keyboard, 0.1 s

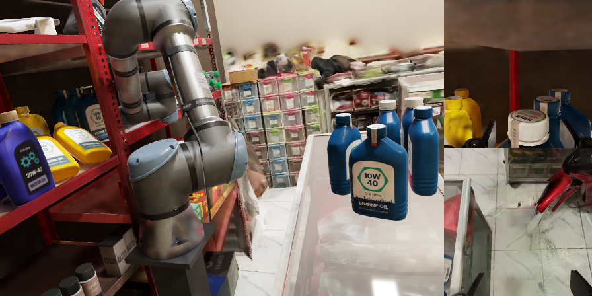R 741 -16 724, 17 89 43, 94 -2 -34, 87. L -496 36 1143, -100 -4 -8, -8 0 100, 68. Camera 391, -5 28 96, 99 16 0

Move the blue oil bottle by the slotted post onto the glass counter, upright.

L> x4
